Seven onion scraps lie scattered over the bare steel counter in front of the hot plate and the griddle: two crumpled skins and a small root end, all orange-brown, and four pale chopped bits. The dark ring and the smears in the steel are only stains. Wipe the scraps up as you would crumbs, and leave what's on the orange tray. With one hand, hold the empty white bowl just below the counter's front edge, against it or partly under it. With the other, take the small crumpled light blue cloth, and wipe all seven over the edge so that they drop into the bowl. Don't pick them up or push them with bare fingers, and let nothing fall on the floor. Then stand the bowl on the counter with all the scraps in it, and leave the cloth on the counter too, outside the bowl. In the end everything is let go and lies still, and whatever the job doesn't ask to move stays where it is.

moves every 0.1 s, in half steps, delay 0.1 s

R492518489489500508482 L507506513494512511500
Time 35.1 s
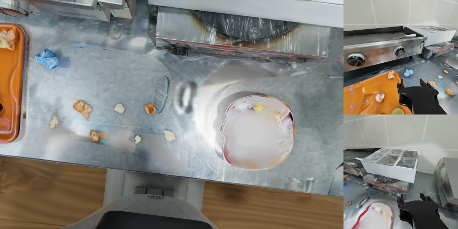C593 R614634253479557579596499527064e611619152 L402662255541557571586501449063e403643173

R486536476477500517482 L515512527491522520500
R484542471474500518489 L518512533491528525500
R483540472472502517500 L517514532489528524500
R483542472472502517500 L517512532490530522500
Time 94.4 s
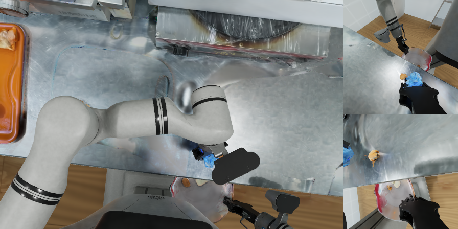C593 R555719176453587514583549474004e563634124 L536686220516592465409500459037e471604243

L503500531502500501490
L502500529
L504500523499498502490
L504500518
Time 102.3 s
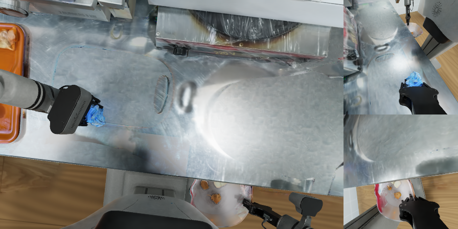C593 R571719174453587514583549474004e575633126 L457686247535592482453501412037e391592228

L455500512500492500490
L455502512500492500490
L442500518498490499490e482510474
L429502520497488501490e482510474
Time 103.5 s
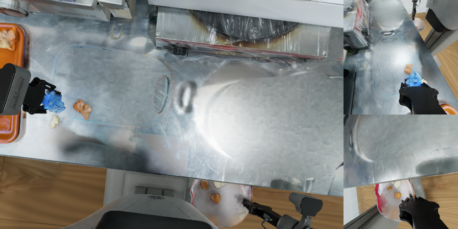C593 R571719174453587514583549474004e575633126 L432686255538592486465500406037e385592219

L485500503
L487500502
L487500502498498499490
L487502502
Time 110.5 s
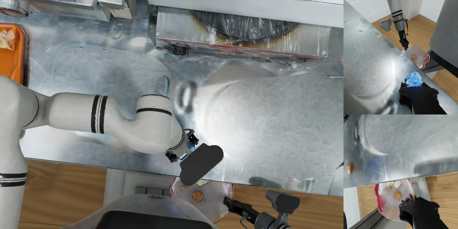C593 R555719176453587514583549474004e563634124 L519685221524593471424500435037e446603251

L460502526500486500490e448512499
L445502522500486500490
L432504533502482501490
L458502522502488501490
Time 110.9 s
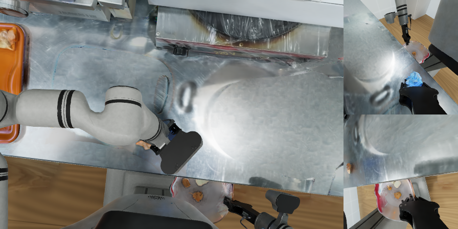C593 R555719176453587514583549474004e563634124 L509686227527593474431500428037e434604250

L455502516500488500490
L439500512501488498490
L427502517502486501490
L457500513500490500490
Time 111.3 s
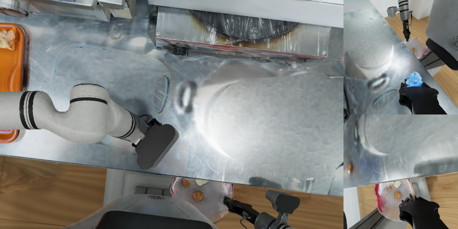C593 R555719176453587514583549474004e563634124 L497686229529593477437500422037e421603248

L455500512500490500490e449508476
L440500510500488500490e432508465
L423504512502486501490
L451502510500492500490
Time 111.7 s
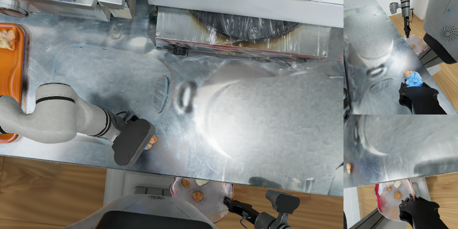C593 R555719176453587514583549474004e563634124 L486685231531593479443500418037e409604242

L453502511500490500490
L440500510500488500490
L423502510499486502490
L452502508500490500490
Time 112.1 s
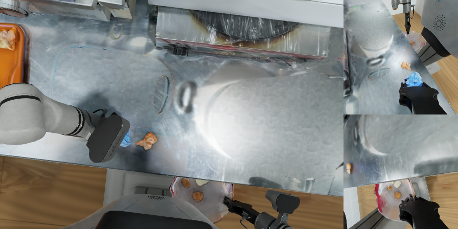C593 R555719176453587514583549474004e563634124 L474685233532593481448500414037e398601234

L453502506500490500490
L441500508501490498490
L425502511500486500490e452492437
L452502508497488501490e472500459
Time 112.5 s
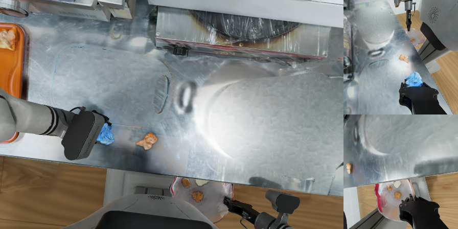C593 R555719176453587514583549474004e563634124 L463685235534593484454502411037e389598225

L450502504497488501490
L439500507500490500490
L423502510499486502490
L453500506500490500490
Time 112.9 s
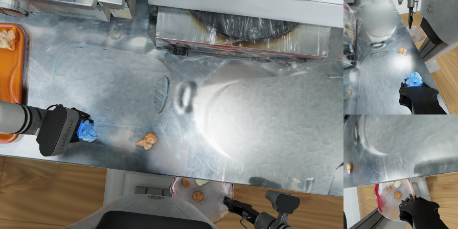C593 R555719176453587514583549474004e563634124 L451686236535592486460501408037e383596216

L451502505500488500490
L438500509498488499490
L423502510497484501490e486496456
L454502504498490499490e491504470
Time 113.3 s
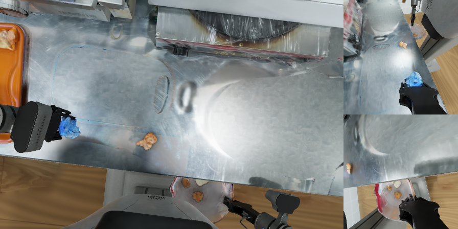C593 R555719176453587514583549474004e563634124 L440685239537592488467501405037e380593208

L453502502498490499490
L439500507498490499490
L428502506497488501490
L454500504498490499490
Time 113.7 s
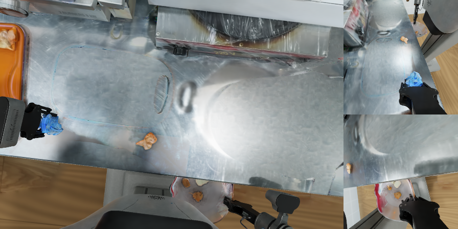C593 R555719176453587514583549474004e563634124 L428686240538592490474501404037e378593202

L462500502500492500490
L461500504500492500490
L462502502497492501490
L471500502
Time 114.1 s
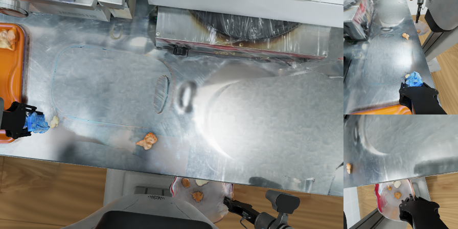C593 R555719176453587514583549474004e563634124 L420686241539592492479500402037e378592199

L478500502500496500490
L483500502e499510490
L484502500e499510493
L487502499500498500490
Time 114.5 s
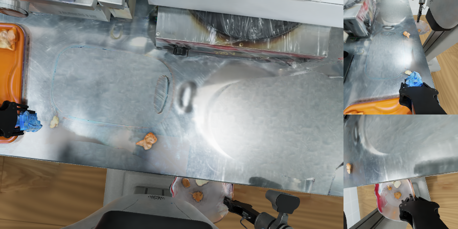C593 R555719176453587514583549474004e563634124 L416685242540592493481500402037e378593198

L487502499
L488502500498496499490
L488500500
L491500500
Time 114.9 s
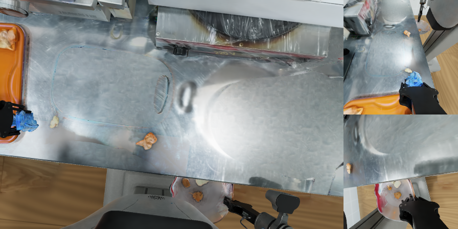C593 R555719176453587514583549474004e563634124 L413686242540591493483500401037e378594198

L497500501
hold
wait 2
L507524492500484500490
L513546484502468501490
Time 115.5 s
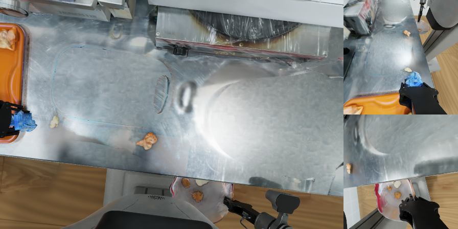C593 R555719176453587514583549474004e563634124 L413686242540591494486500401037e377594197

L517558477499470502490
L523558483500474500490
L544534495500486500490
L563512498
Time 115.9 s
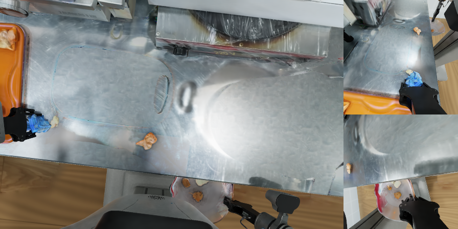C593 R555719176453587514583549474004e563634124 L418696239541591502506500400037e377597191

L546504500
L544504499e502516508
L558504502e503522515
L570504502
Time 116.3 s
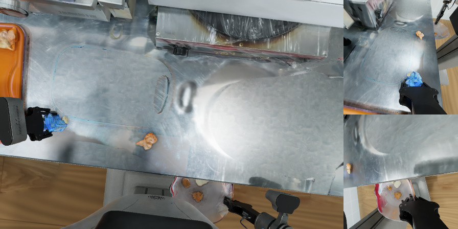C593 R555719176453587514583549474004e563634124 L430697240540591503508499400037e377599193

L567504503
L568504501
L566504500
L566504500
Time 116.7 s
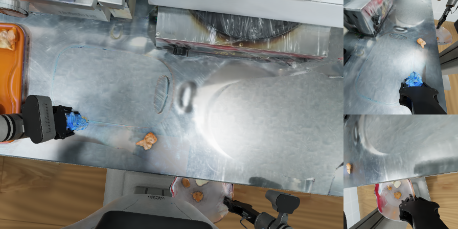C593 R555719176453587514583549474004e563634124 L444697241540591503508499400037e379603200

L570504502
L568504501
L566504500e526544540
L568504501e531548542
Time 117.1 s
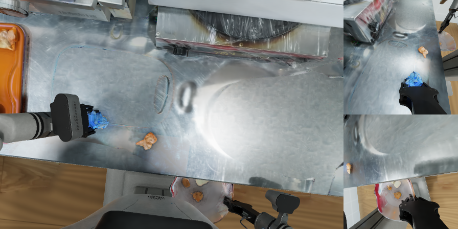C593 R555719176453587514583549474004e563634124 L459697242541591503508500400037e383609209

L566504500
L566504500502506501490
L568502501502508501490
L564502499500510500490
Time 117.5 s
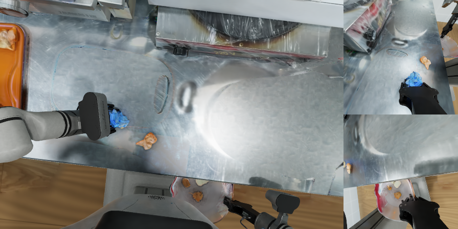C593 R555719176453587514583549474004e563634124 L473697243541591503506500400037e391617219

L564504499500520500490
L568504501500528500490
L554502498499522502490
L550502491499526502490e558516539
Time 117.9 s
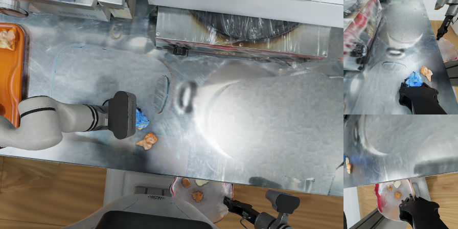C593 R555719176453587514583549474004e563634124 L487697243541591497492500400037e402621230

L561504488499536502490e569516540
L567504482499536502490
L563502480499536502490
L556502476499538502490
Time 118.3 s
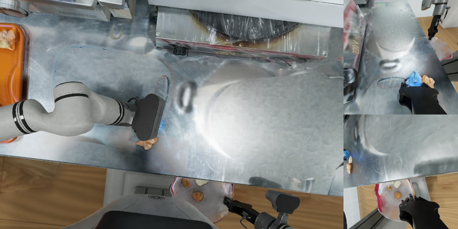C593 R555719176453587514583549474004e563634124 L500697241539591487468500405037e416623239

L551504473500538500490
L549504470500538500490
L547504469499536502490
L545502463499536502490
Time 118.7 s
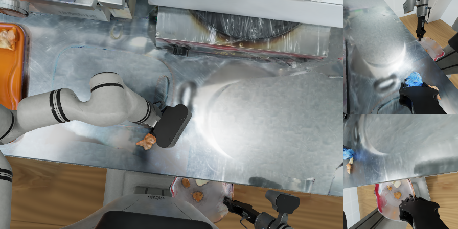C593 R555719176453587514583549474004e563634124 L511697236535591477443501418037e431622244

L546502457499536502490
L545504452499538502490
L545504447501538503490
L541504443501536503490
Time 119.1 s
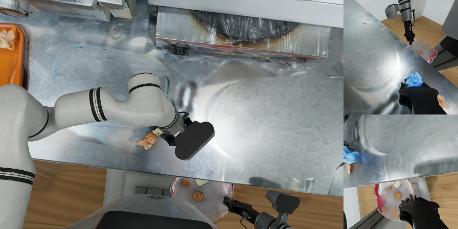C593 R555719176453587514583549474004e563634124 L521697228527591469423500436037e446621245

L538504439500534500490
L524504456500522500490
L521502454501516503490
L524504445501516503490
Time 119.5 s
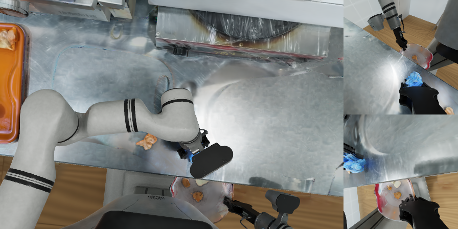C593 R555719176453587514583549474004e563634124 L528697217520591464412500452037e459620243

L526504441500516500490
L525504443502508501490
L527504439
L522504448e529484493
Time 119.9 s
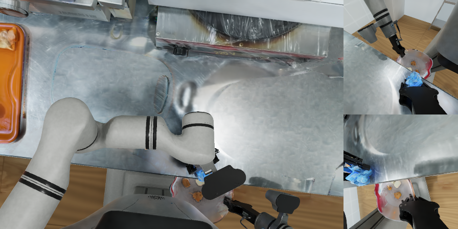C593 R555719176453587514583549474004e563634124 L534697205517591462409500458037e467619240

L521502450496502498490e521486495
L524500445491500495490
L516502459493500496490
L514492462490500497490
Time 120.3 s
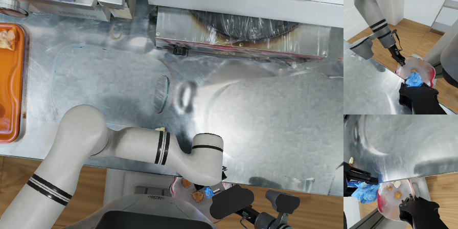C593 R555719176453587514583549474004e563634124 L539697193518589459409500459037e472618238

L521482457485500494490e506492501
L505462496495500497490e498462520
L481448551510500503490
L472458571513496505490
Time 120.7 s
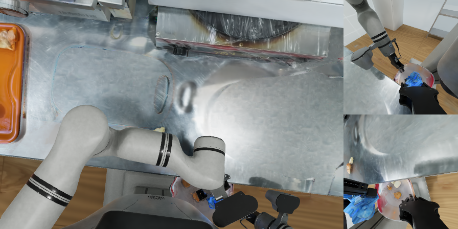C593 R555719176453587514583549474004e563634124 L540691190519587455409499459037e472615239

L470476568513492505490
L468484567513492505490
L479492546508496502490
L476498544504488502490
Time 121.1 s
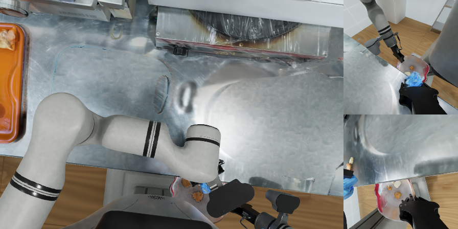C593 R555719176453587514583549474004e563634124 L534686202518591463410500456037e467608244

L464500553504480502490
L460502569504478502490
L475502546502486501490
L469502540502484501490
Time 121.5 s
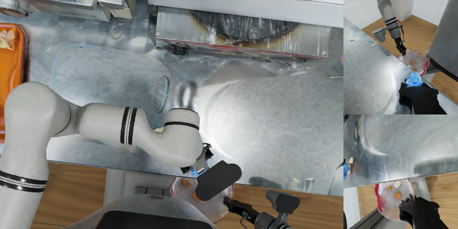C593 R555719176453587514583549474004e563634124 L528685212521592467416500446037e457607248

L456500547502478501490
L450502562504474502490
L470502538502484501490
L462502527501484498490
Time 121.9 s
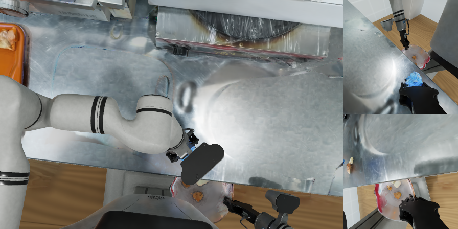C593 R555719176453587514583549474004e563634124 L520685221524593471424499434037e446607250

L445502529501478498490
L434504541502474501490
L460502526502484501490
L459502516500484500490
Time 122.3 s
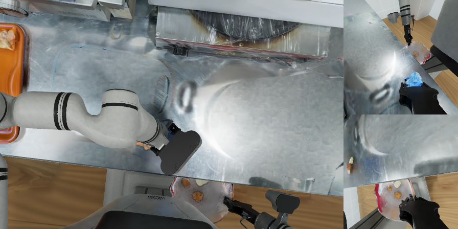C593 R555719176453587514583549474004e563634124 L510686226528593475434500425037e432606250

L442500514501480498490
L428502519501476498490
L454502513500484500490e441510479
L452502512500484500490e444510474
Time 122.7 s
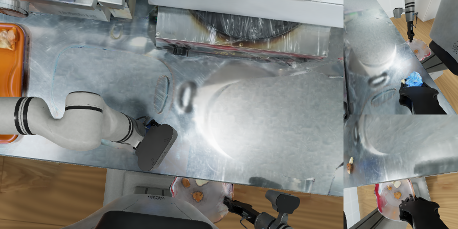C593 R555719176453587514583549474004e563634124 L498686229532592479445500417037e419606246

L441500508499480497490
L430502511498478499490
L451502510500484500490
L460502506500486500490
